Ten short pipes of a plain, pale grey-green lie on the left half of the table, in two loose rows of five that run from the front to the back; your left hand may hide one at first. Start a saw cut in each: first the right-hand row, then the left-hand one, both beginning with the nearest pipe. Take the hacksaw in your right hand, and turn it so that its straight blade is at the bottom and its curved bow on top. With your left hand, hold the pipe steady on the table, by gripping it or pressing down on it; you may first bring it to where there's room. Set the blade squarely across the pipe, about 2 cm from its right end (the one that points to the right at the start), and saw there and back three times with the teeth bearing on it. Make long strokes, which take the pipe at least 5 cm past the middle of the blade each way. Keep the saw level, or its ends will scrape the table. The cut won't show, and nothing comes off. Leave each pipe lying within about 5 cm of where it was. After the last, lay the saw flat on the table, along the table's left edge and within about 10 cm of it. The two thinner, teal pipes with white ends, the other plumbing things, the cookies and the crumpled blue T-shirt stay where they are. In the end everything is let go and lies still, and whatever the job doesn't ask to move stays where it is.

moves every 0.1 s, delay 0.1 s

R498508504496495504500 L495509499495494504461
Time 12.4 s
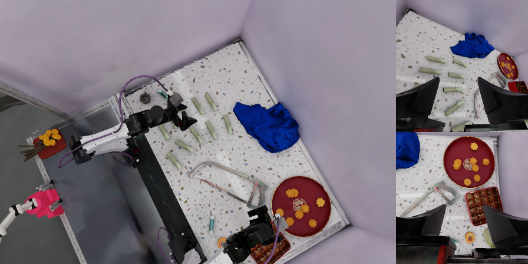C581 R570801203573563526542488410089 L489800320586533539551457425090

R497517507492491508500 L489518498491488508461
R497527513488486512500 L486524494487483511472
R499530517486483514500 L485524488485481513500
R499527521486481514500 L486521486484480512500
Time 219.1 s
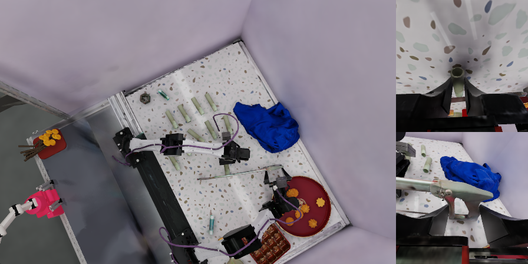C581 R590840262485510598597480517071 L532862268501600501599498515025

R537495505501503490490 L500503498
R514496507501500493490 L500503498
R494498509501498496490 L500503498
R476497504501500495490 L500503498
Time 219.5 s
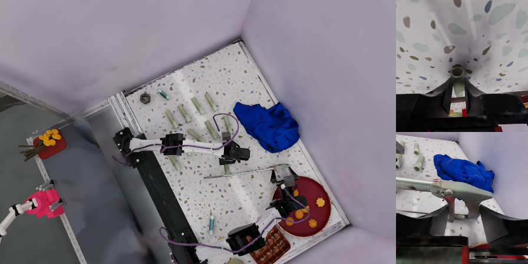C581 R597841263485510598597481517071 L532862268501600501599498515025

R462497501501500494490 L500503498
R461492501501501493490 L500503498
R457493503500499493490 L500503498
R456494505500499494490 L500503498
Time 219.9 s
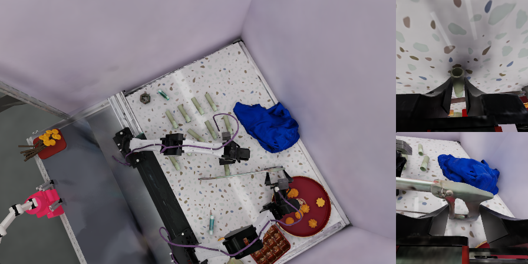C581 R589842260487510599597482515071 L532862268501600501599498515025

R455494503500500494490 L500503498
R452495503500499495490 L500503498
R451495503500499495490 L500503498
R453496503499499495490 L500503498
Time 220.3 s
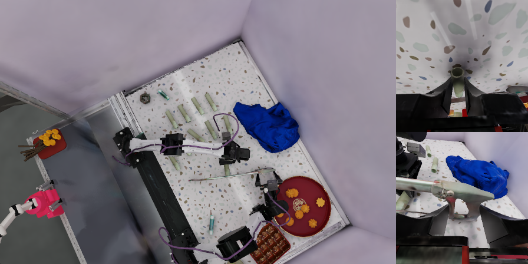C581 R577842258488511599598483514071 L532862268501600501599498515025

R460495503499499494490 L500503498
R468497504499499493490 L500503499
R490497504500501492490 L500503500
R508497503500503491490 L500503500
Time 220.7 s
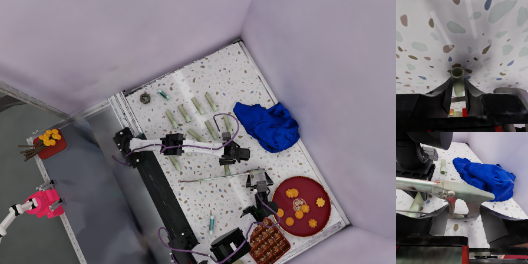C581 R568840257488511599597479514071 L532862267502600500599498514025

R525499506499502493490 L500503500
R539499508499501493490 L500503500
R544499509499501493490 L500502500
R552499506499503493490 L500502500
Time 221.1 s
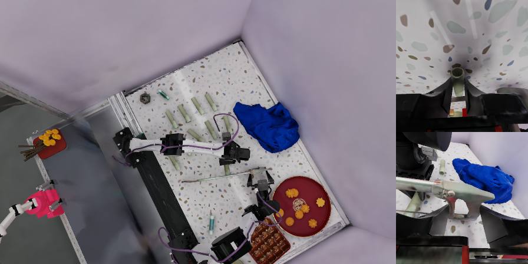C581 R571840259486511598596478516071 L532862267502600500599498514025

R553499503499504494490 L500502500
R552498505499503493490 L500503500
R553497506500503492490 L500503500
R552496506500502491490 L500503500
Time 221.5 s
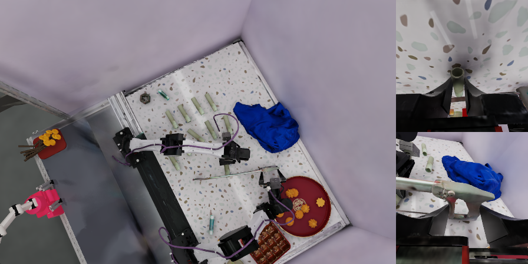C581 R585840260488511599596477514071 L532862267502600500599498514025

R547495505500502491490 L500503500
R540494505501502492490 L500502500
R533493505501501493490 L499503500
R510495507501499495490 L499503500
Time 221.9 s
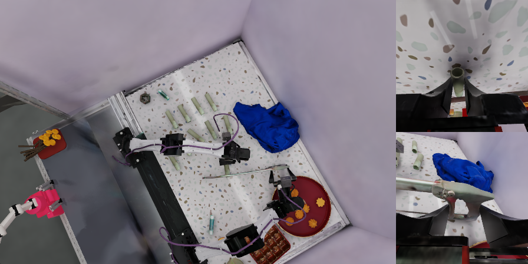C581 R596841262488511599596477514071 L532862267502600500599498514025

R491497509500497498490 L499503500
R472496505500498498490 L500503500
R459495501500499497490 L500503500
R457492500500500495490 L500502500
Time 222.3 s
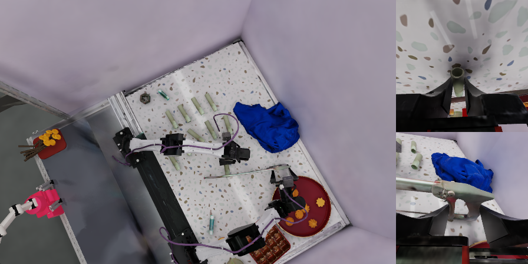C581 R596842262488510599597479514071 L532862267502600500599498514025

R454493503500499495490 L499503500
R454493505500500496490 L500503500
R456494503500500496490 L500503500
R453494501500500497490 L500503500
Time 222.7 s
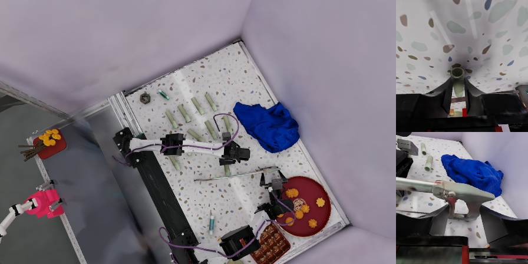C581 R583842259488511599597480514071 L532862267502600500599498514025

R452495502500500497490 L500503500
R454495502499500497490 L500502500
R461495503499500496490 L499502500
R470496504499499495490 L499502501
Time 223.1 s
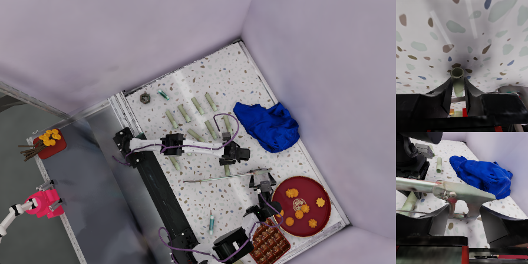C581 R571842257489511599597480513071 L532862267502600500599498514025

R492494504500501493490 L499503501
R510494503500503491490 L499502501
R526495506500502492490 L499503501
R540495507500502493490 L499502501
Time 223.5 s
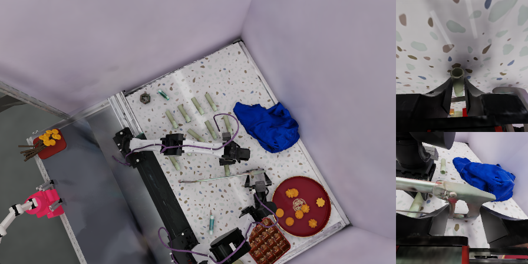C581 R567841257489511599597479513071 L532862267502600500599498514025

R545495509500501493490 L500502501
R551497506499503494490 L499502501
R550498504499503495490 L499502501
R548497506499502495490 L499502501
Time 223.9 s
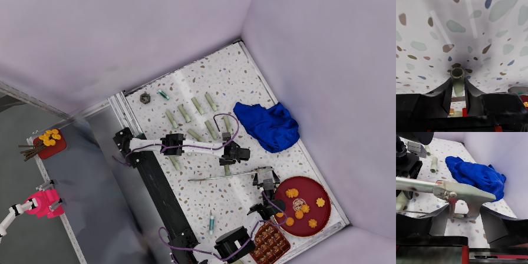C581 R579840259489511599596475513071 L532862267502600500599498514025

R549496507500501494490 L499502501
R549494506500501494490 L499502501
R546493505500502493490 L499502501
R538493505500501494490 L499502501
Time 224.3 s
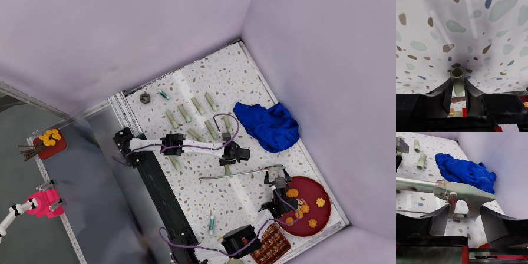C581 R592840261490511599596474513071 L532862267502600500599498514025

R529493506500500496490 L499502501
R506495508500497499490 L499502501
R486498509500496502490 L499502501
R468496505500497501490 L499502501
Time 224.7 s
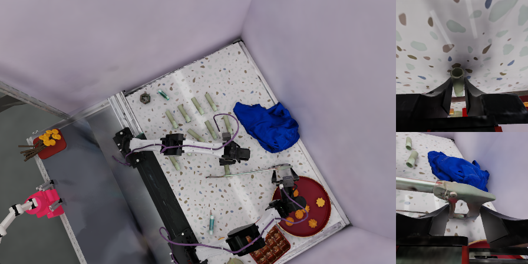C581 R599841263490511599596473513071 L532862267502600500599498514025

R455495502 L499502501
R455491501500499498490 L499502501
R452492503 L499502501
R453492503500500499490 L499502501
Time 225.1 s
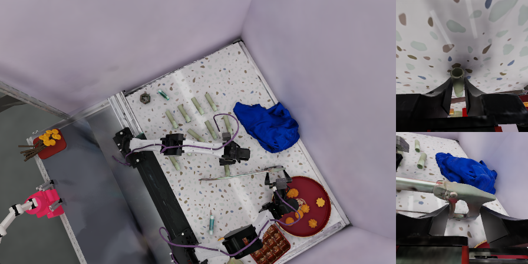C581 R589842260488510599596476514071 L532862267502600500599498514025

R457492501 L499502501
R455493500499501499490 L499502501
R455494501 L499502501
R456494501 L499503501
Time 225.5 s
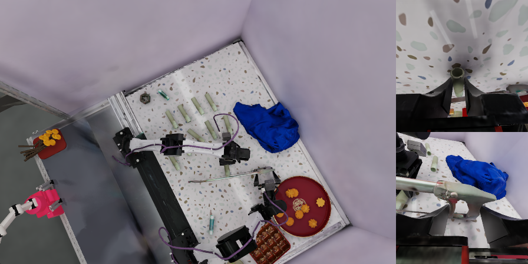C581 R576842258488511599597478514072 L532862267502600500599498514025

R464493502 L499502501
R472493502500501496490 L499502501
R483492503499501497490 L499500501
R489490503499501498490 L499498501
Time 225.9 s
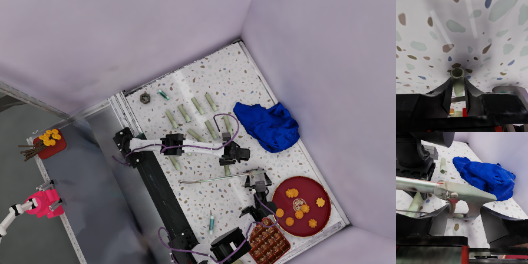C581 R567841257489511599597478513072 L532862267502600500599498514025

R491479504498500501490 L499493501
R491467503497500502490 L499488501
R493466503 L499488502
R497458504500500497490 L500486501
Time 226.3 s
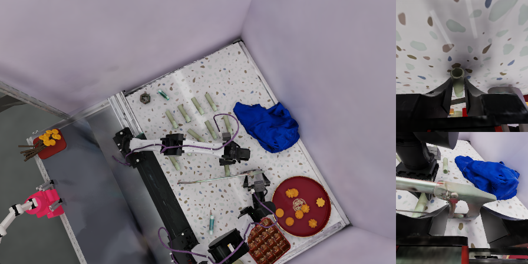C581 R564840256489514598598483514072 L533862267502600500599498514025

R501458506502500495490 L500485502
R503460507502500494490 L499484502
R503460508503500493490 L498483503
R503459508504500492490 L497482504
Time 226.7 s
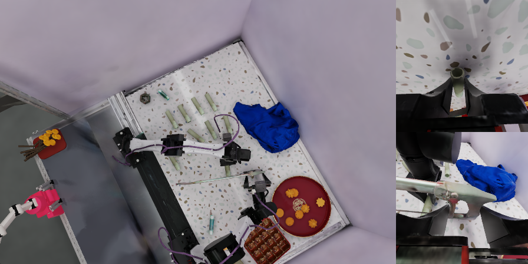C581 R564835256488514598598484514072 L533862266502600499599498515025

R503460508504501492490 L498481505
R503462508504501492490 L498481505
R503462507504501492490 L498481506
R503462508504500492490 L496480507
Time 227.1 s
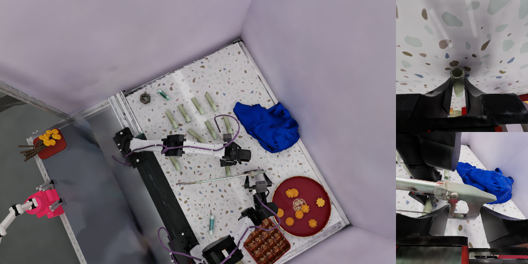C581 R564831256489514598597482514072 L534862265502600499599498514025

R503461508504501492490 L496480507
R503463508504501492490 L497480507
R502466507504500493490 L497480507
R502469507503500493490 L498480507
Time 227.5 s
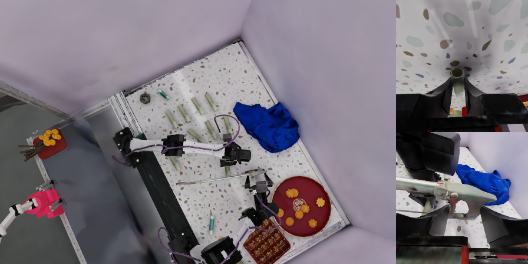C581 R564829256489513599597481514072 L533862265501600499599499514025

R502471507503501493490 L498480507
R501472507503501493490 L498480507
R501472507503501493490 L498482506
R502473506503500493490 L497487506
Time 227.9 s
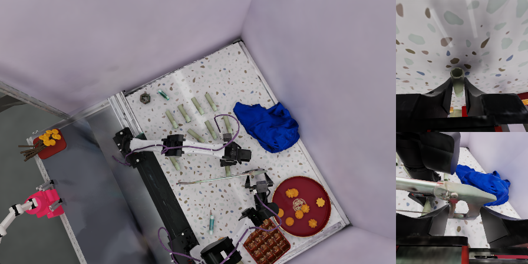C581 R564827257489513599597481514072 L533860265501600499599499514025

R503480504503501495490 L498489505
R504492501501501497490 L500491505
R502504499 L502491504
R502508499 L503491503
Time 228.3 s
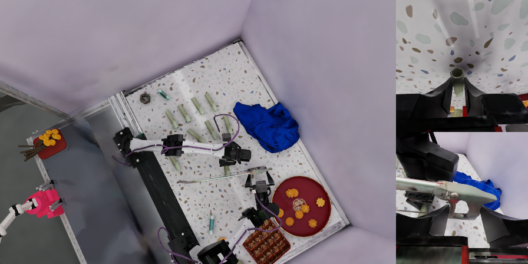C581 R565819258489510599596474513072 L532859266499600499599501514025

R501508499 L503491502
R501507500 L503492502
R500507500 L503494502
R500507500 L502498501
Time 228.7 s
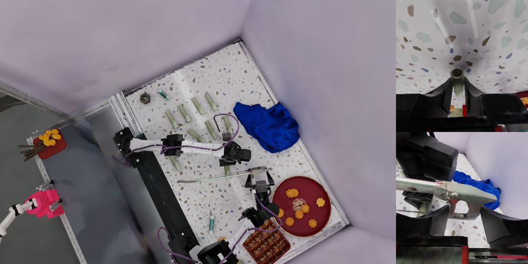C581 R565819258490510599596473513072 L532857266501600500599499514025

R500507500 L501501501
R500506500 L501502501
R500506500 L501502501
R500506500 L501502500
R500506500 L501502500
R500505499 L501502500
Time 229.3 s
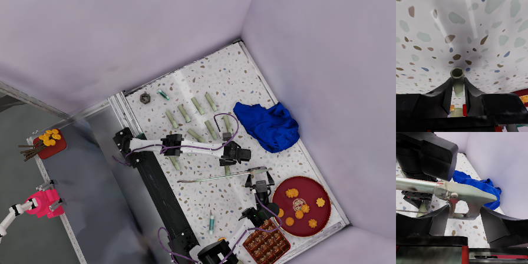C581 R565820258490511599596474513072 L532857266502600500599499514025

R499502499 L501502500
L501502500
hold
L500502500
L500503500
L505495504501500494490
L511487507502500487490
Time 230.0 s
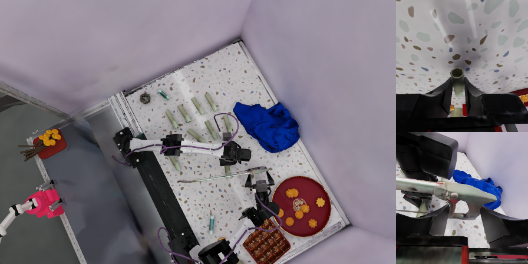C581 R565821258490511599596474513072 L533857266502600500599498514025

L504476514502500486490
L501461518502500485490
L494458521501499485490
L486464523501498488490
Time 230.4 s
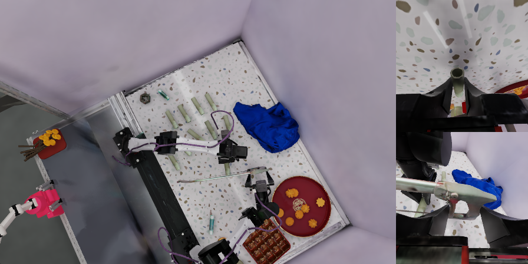C581 R565821258490511599596475513072 L532851270512599501598488514025

L473482522501497494490
L468493520500496499490
L465503518500496501490
L463507517499496503490
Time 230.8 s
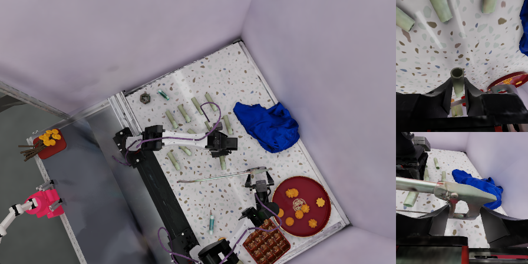C581 R565821258490511599596475513072 L524842277518598503597482518025

L461508517499495503490
L462506516499495502490
L461505516498495502490
L461505515498496502490
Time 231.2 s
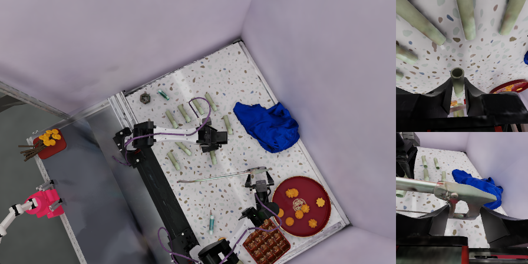C581 R565821258490511599596475513072 L511844284514599503596486524025

L460506515498496502490
L459508514497496503490
L458509513497496503490
L459509512497496504490
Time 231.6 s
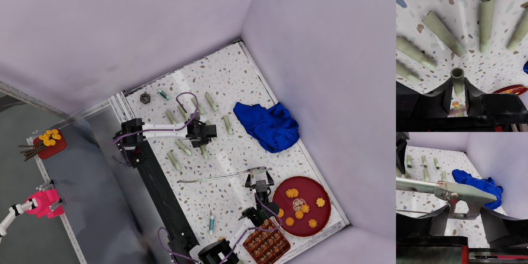C581 R565821258490511599596475513072 L499844290512599504595488530025

L458509511497496504490
L458509511496497504490
L456510511496497504490
L456511511496497505490
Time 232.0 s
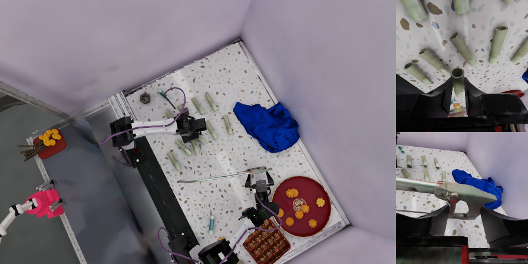C581 R565821258490511599596475513072 L487844296509599504593490536025

L456511510496497505490
L456511509496498505490
L454512509496498506490
L454512509496498506490
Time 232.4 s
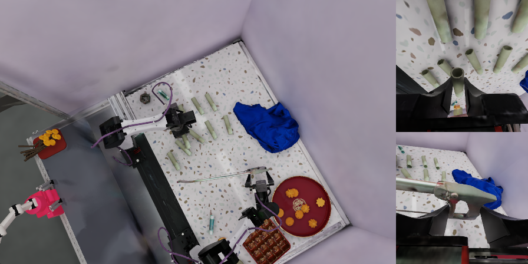C581 R565821258490511599596475513072 L476845302508600505591491541025

L453512508495498506490
L452512507494498507490
L452512507494499507490
L453512506494499507490
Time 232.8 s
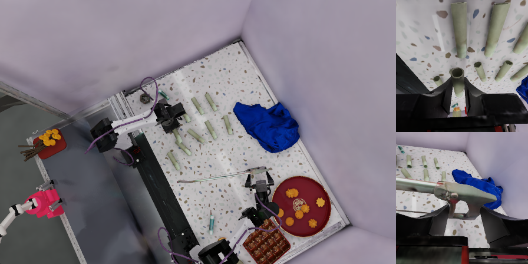C581 R565821258490511599596475513072 L464845309506600505588492547025

L456515506495498506490
L459517506495498505490
L468524504495498504490
L477529502496499502490
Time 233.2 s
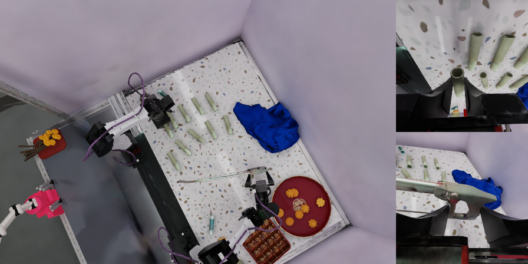C581 R565821258490511599596475513072 L452847315503600505585495553025

L488526497496501501490
L495525495497502500490
L499524495497501500490
L498525493496501501490
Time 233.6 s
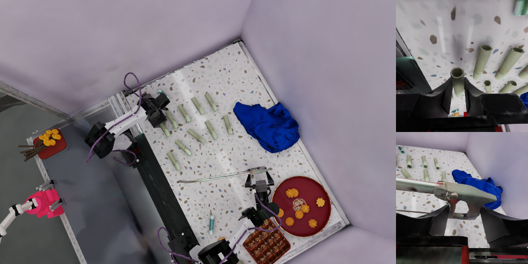C581 R565821258490511599596475513072 L448852316502600505584496554025

L496525491495500502490
L495523491495500502490
L495522490495500502490
L495519490494500502490
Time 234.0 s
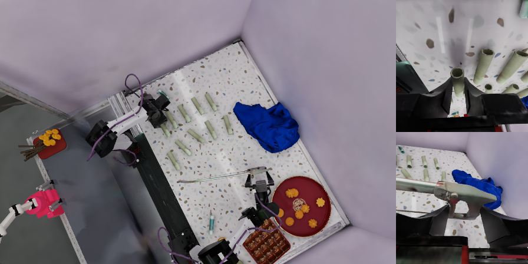C581 R565821258490511599596475513072 L448856317502600505584495554025

L494519489494500503490
L492518487493500504490
L491518486493500504490
L492516486493500504490
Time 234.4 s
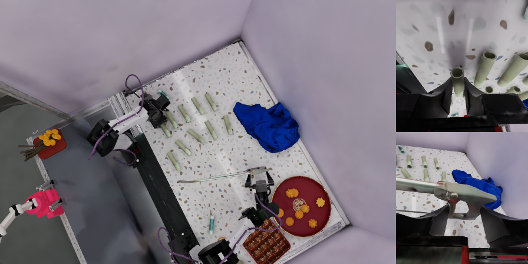C581 R565821258490511599596475513072 L448858316502600504584496554025

L493514487494500503490
L494512488494500503490
L493512488494500503490
L493512488494500503490
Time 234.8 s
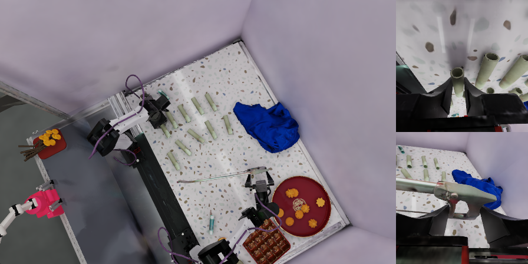C581 R565821258490511599596475513071 L447859316501600504584497554025

L494511488494501503490
L494510489495500502490
L497506493497500501490
L499502496
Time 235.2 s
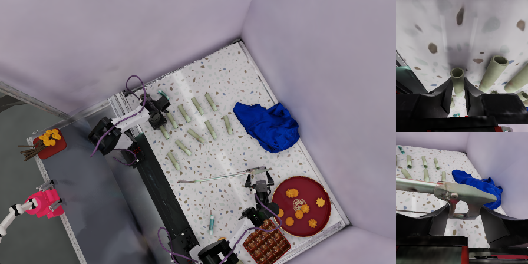C581 R565821258490511599596475513071 L446862314499600500584501554025

hold
hold
hold
L500500500500500500534
L500500500500500500534
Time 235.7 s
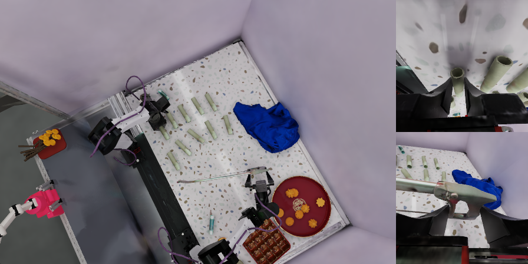C581 R565821258490511599596475513071 L446862314499600500584501554026

L500500501500500500531
hold
hold
hold
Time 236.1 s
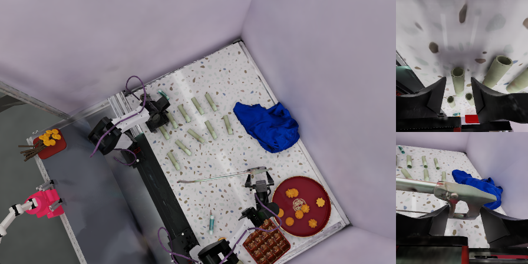C581 R565821258490511599596475513071 L446862314499600500584501554058

hold
L497493497498500502500
L493486493497500503500
L495475496497501503500
L501464501
L514464515502501498500
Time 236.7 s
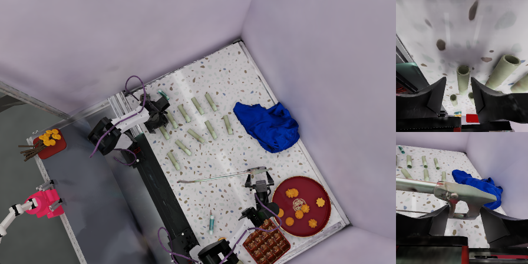C581 R565821258490511599596475513071 L444860312496600497584505554058

L521470524503502497500
L522481527502502498500
L523489529
L522495529500502500500
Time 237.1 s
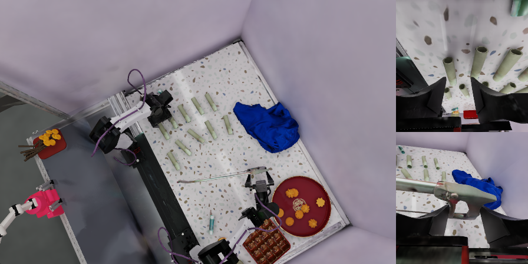C581 R565821258490511599596475513071 L451852319499600500585501553058

L523497529501502499500
L517496522502502498500
L514502519503501497500
L512506516503501497500
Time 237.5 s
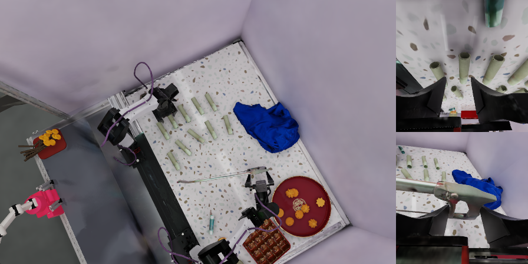C581 R565821258490511599596475513071 L456853325498600498585503552058

L511506515503500497500
L509509512502500498500
L507508509502500498500
L505508507
